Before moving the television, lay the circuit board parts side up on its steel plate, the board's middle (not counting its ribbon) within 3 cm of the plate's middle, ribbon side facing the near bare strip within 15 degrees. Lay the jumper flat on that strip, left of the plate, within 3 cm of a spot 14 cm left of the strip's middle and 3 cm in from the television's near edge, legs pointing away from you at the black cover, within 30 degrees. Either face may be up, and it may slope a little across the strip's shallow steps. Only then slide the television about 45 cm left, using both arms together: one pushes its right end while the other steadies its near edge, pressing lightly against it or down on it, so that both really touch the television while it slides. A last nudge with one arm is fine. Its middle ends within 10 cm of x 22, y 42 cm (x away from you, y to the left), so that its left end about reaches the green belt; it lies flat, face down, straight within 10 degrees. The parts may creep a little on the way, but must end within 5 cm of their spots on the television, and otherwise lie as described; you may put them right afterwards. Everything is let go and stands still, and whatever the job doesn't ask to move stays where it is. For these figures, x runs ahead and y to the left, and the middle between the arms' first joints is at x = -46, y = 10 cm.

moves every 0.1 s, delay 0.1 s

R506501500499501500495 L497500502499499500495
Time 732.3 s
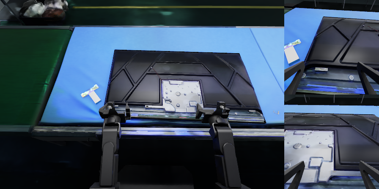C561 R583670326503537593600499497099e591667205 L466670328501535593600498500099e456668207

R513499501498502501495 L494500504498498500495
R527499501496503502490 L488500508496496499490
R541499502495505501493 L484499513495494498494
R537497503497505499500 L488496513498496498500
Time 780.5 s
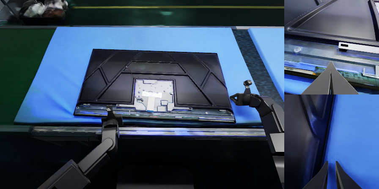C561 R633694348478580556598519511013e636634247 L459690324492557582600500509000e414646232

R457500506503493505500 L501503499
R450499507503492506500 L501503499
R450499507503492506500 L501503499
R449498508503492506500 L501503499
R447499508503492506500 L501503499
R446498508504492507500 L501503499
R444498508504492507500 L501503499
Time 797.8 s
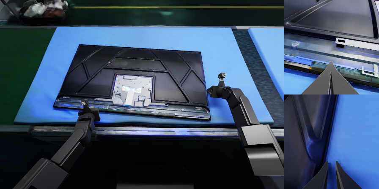C561 R602695361477579557597521509014e619643257 L428691332493557582600499509000e402634230

R498498501 L500501506
R494498501 L500502507
R487497501501499500500 L501502506
R480498501501498501500 L501502505
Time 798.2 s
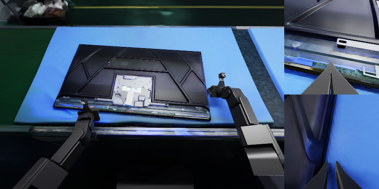C561 R602695361479579557597521507014e619644257 L428691333493557582600500509000e402634230

R472498501502495501500 L501502505
R463497501502493502500 L501502505
R455496501502492503500 L501502504
R449496501502491505500 L502502504
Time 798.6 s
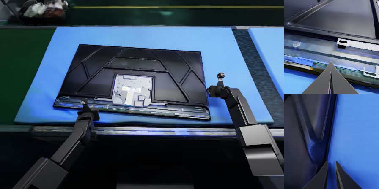C561 R601695361480579558598520507013e618644257 L427691333492557582600500509000e402634230

R449496501502491505500 L504502503
R450496501502491504500 L506502502
R451496501502492504500 L509502500
R451496501502492504500 L510502500
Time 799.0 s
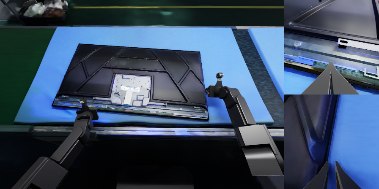C561 R599695361479579558598521507012e617645257 L425691334491557582599501511000e402633231

R449495501502492504500 L510502500
R448495500502491504500 L510501501
R446495500502491504500 L510502500
R445495501502491504500 L510502500
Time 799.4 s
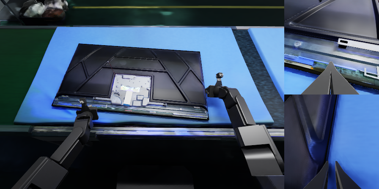C561 R599695361480579558598521506012e617645257 L425691334490557582599501511000e402633231

R443495501502491504500 L510502500
R442495500502490505500 L511501501500503498500
R441495500502490505500 L510501501500503498500
R440495500502490505500 L509501500
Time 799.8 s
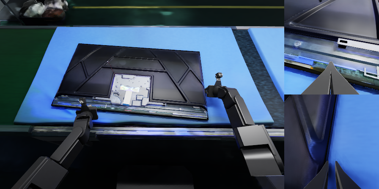C561 R598695361480579558598520506012e616645257 L425691334490557582599501511000e402633231

R439495500502490505500 L507501500
R438495500503490505500 L506501501
R438495500503490505500 L505501501
R438495499502490505500 L505501501
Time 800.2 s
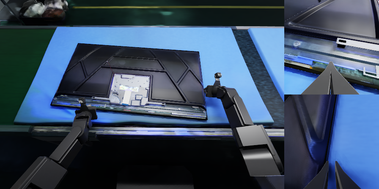C561 R597695362481579558598520505012e615646257 L423691335491557582599501510000e402633231

R438495499502490505500 L505500501
R500500500500500500500 L500500500500500500500
R500500500500500500500 L500500500
R498500500
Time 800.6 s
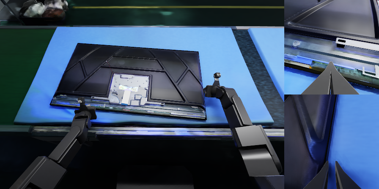C561 R596695362481579558598519505012e615646257 L423691335491557582600501510000e401633231

R497499500 L502500500
R497499500 L502500500
R500498500 L502497501
R503498500500498501500 L502495500500501499500
R504498500 L503494500
R507497500500498500500 L504491501
R510497501500497499500 L504489501501502498500
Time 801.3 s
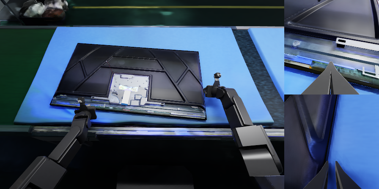C561 R596695361479579558598521507012e615646257 L423691335491557581599501510000e401632231

R512496501 L504488501501502498500
R511496502 L505488501502502499500
R509497502 L507489502502502499500
R510497501 L508490502502503499500
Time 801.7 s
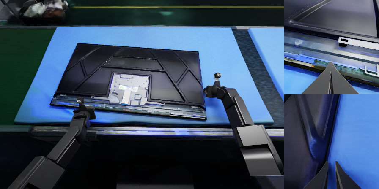C561 R596695361477579557597521509013e616646257 L422691334491559580599501510000e401632231

R509498500 L508489502503503499500
R509497501 L507489502503502499500
R509498500 L507492501
R509499501 L506496501
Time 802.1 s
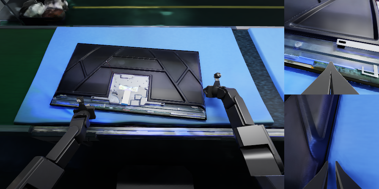C561 R596695361477579557597521510013e616645257 L423689335493558581600500509000e400631231

R508499501 L502499500
R507499501
R504499501
R502499501
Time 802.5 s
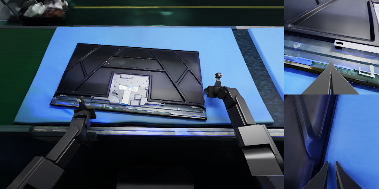C561 R598695361478579557597520510013e617645257 L424689335493557582600500508000e400631231

hold
hold
R502495500
R503492499
R504488505
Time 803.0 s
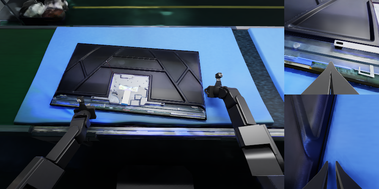C561 R599695361478580556598520509013e617644257 L424689335493557582600500508000e400631231

R503487512502501501500
R498488522
R495493527501501502500
R492503519
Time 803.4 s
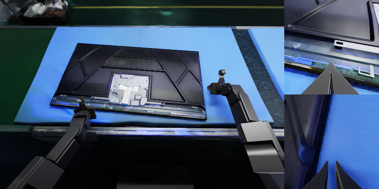C561 R603691365480579557598519507013e618642260 L424689335493557582600500508000e400631231

R484511510
R480514502
R482513498
R480505500 L500501501
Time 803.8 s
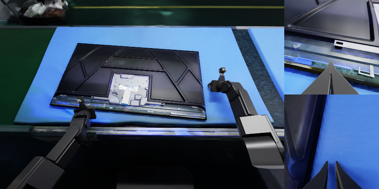C561 R605694369481580557598520505013e617639265 L424689335493557582600500508000e400631231

R476502500 L501503503
R472501501 L500505504
R470500502501497501500 L499505506
R465499501502496502500 L499506505
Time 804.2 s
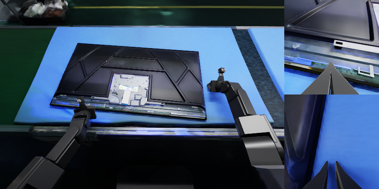C561 R604694369482580557598520504013e616639265 L423689335494557582600500508000e400631231

R460499501502495503500 L501505506499499500500
R455499500501494503500 L502504506
R451499501502493504500 L502503507
R452497501503493504500 L502502506
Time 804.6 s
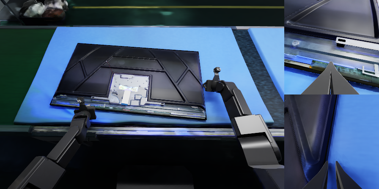C561 R597694370480579557598520506013e613640266 L423691335493558581600500509000e401632231

R446497500502492505500 L502503506
R445497501502492505500 L502503505
R443496501503491505500 L502503505
R442496501503491505500 L502503505
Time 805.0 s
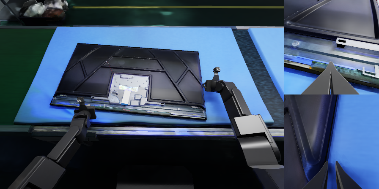C561 R597693370480579558598520506013e613640266 L423691335493558581600500509000e401632231

R441496501502491506500 L502503505
R500500500500500500500 L500500500
R500500500
R497500500
R494500499
R497499500 L500496501
R500499500 L500494501
R502499500500498501500 L500494500
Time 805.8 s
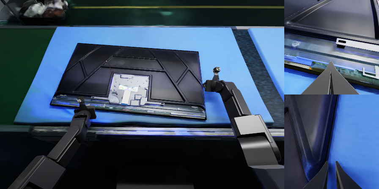C561 R597694370480579558598519506013e613640266 L423691335493558581600500509000e401632232

R504499500 L501492501
R506496502 L501490501502501500500
R503494503 L500490501
R500495503 L497492501
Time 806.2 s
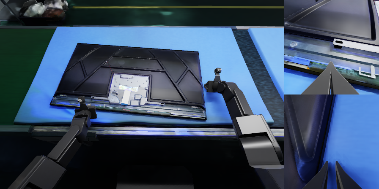C561 R600694369480580556598519507013e615640266 L424690335494558581600499508000e401632232

R497496502 L496495500
R496496502 L496496500
R496495503 L496496500
R496495502 L496496500
R496496502 L497496500
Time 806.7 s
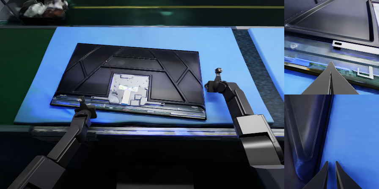C561 R600695369480580556598520507013e615639266 L424689336494558581600499508000e401632231

R497497502 L498497500
R497498501
R497498501
R498498501
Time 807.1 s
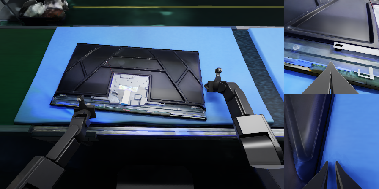C561 R600694369479580556598520508013e615639266 L424688336494557582600499508000e400631231

R498498501
R498499501
R498499501
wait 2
R500501501
R500503501
R501505500
R502508499499501501500
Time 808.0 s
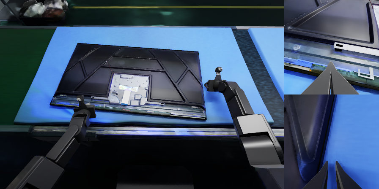C561 R600693370479579558598520508013e615639266 L423688336494557582600499508000e400631231

R498509497 L500503500
R494507497 L500505500
R488505498 L500506501
R484505498 L501508501
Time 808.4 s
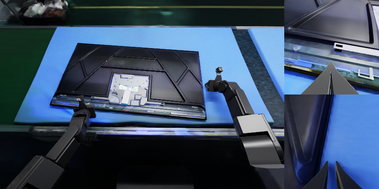C561 R601694370480579558598520507013e615639266 L424688336494557582600499508000e400631231

R477504498 L501510501499499500500
R473503498499497501500 L500510501
R468504497500495502500 L502510502
R464506497500494502500 L504511502
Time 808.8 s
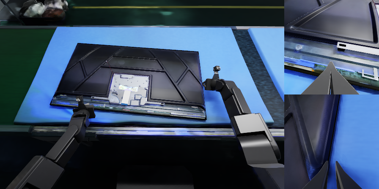C561 R596692371479578558598521507013e613640267 L422689336492557582600500509000e400631231

R456505497500493503500 L505510502499500499500
R449505497500492504500 L506507502
R447504497500492505500 L505505503
R446504497500492505500 L506505503
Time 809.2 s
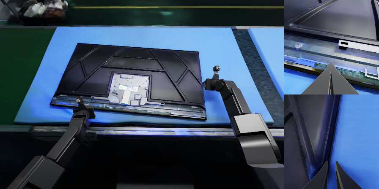C561 R596692371479579558598521507013e613640267 L421690336492557582600500509000e401631231

R445504497501492505500 L506505503
R443504497501492505500 L506505502
R443504497500492504500 L505503502
R441504496500491504500 L505503502
R439504497501491505500 L505503502
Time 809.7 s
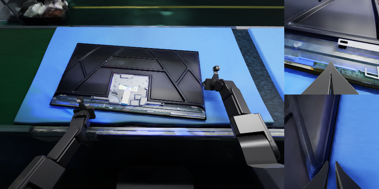C561 R596692372480579558598520506013e612640267 L422691336492557582600500509000e401632232

R438504497501491505500 L505503502
R437504496500491505500 L504503502
R435504496500490505500 L503503502
R434504496501490505500 L501503501
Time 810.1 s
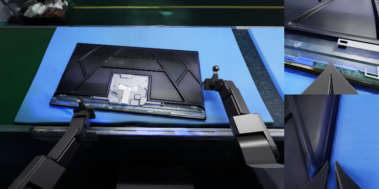C561 R595692372481579559598520505012e612640267 L421691336492557582600500510000e401632232

R434504496501490505500 L500503501
R432504496501490506500 L498503501
R432504495500490506500 L497502501
R431504495500490506500 L496502501
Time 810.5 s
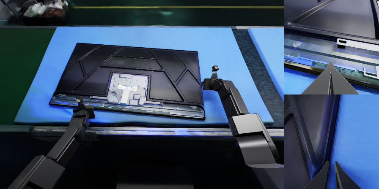C561 R594692372481579559598520505012e611641267 L421691336492557582600500509000e401632232

R431504495501490505500 L495502501
R431505495501490505500 L494503501
R431505494500489506500 L493502501
R430505494500489506500 L493502501
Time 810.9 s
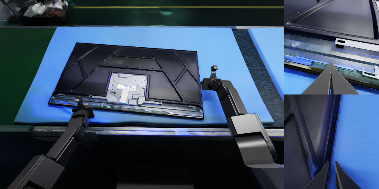C561 R593691372481578559598520505012e610641267 L420691337493556582600500509000e401632232

R431505494500490505500 L492502500
R431506494500490505500 L492502500
R431506493500489505500 L491502500
R432506493500490505500 L491502500
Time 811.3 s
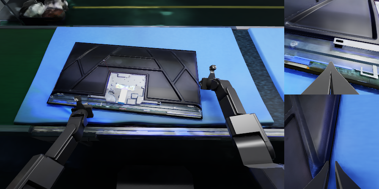C561 R590691372481578560598520505012e609642267 L418691338493556582600500508000e401631232

R432506493500490505500 L490502500
R432506492500489505500 L490502500
R432507492499489505500 L489502500
R433507492499490505500 L489502500
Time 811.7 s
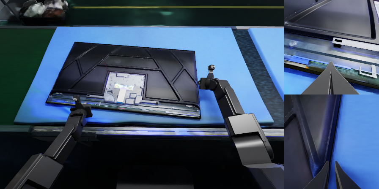C561 R589691373481578560598520505012e609642267 L417691338493556582600500508000e400631232

R433507492499490505500 L489502500
R500500500500500500500 L500500500500500500500
R500500500500500500500
R497502498
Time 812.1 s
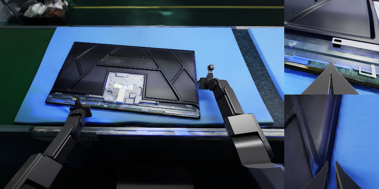C561 R588691373481578560598520505012e608642267 L417691338494556582600499508000e400630233

R496503498
R500503498 L501497500
R503503498498498500500 L501495500
R504503497 L500494500
R505502499498499499500 L500492500499500500500
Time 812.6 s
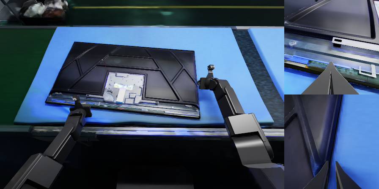C561 R588690373479578559598521507013e609642268 L417691338493557582600500508000e400630233

R508502499498499499500 L501490501
R509502499 L501489502
R510503498 L498489502
R509505497 L496490502
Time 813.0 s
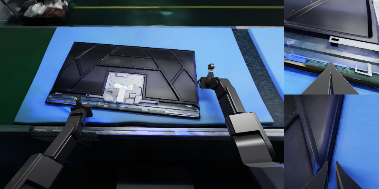C561 R588689373478578558597521508013e609641268 L418691338494558581600499508000e400630233

R508506496 L495491502
R507506496 L495492502
R507506497 L495492502
R507506497 L496493502
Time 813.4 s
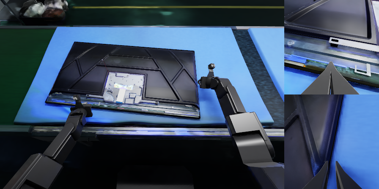C561 R588689373478578558597521508013e609641268 L418690338494558581600499508000e400630233

R506506497 L499495502
R503503498 L500497502
R501502499 L500498501
R500502499 L499498501
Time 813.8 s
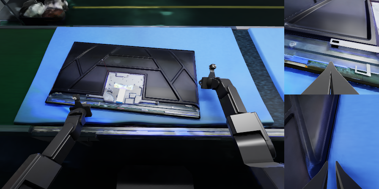C561 R590690373479579558598520507013e610640268 L417689338494558581600499508000e399629232

R500502499 L499498501
L499498501
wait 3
R502500500
R505500500
R507504500
R506506500
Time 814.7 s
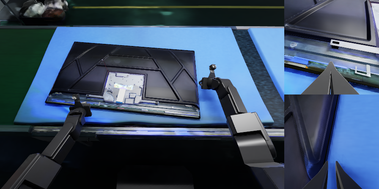C561 R591691372479579557598520508013e610640268 L417689338494558581600499508000e399629232

R503508501
R501508502
R499506502
R498504502
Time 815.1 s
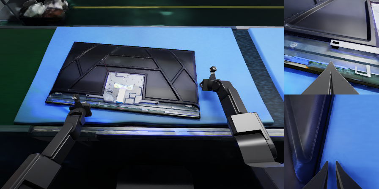C561 R593695372479580557598520507013e611640268 L417689338494558581600499508000e399629233

R493502502 L499502501
R489501501 L498504503
R485501501 L496506504
R482500501 L495509503
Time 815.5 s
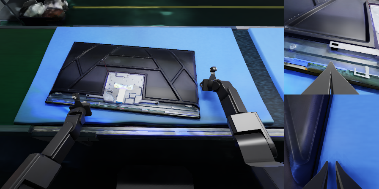C561 R593695372480580557598520506013e610640269 L417688339495557582600499507000e399629233

R474499501 L497512500499498500500
R466499502500497502500 L498512499
R456498501501494503500 L502512499
R454498500501494503500 L504513499
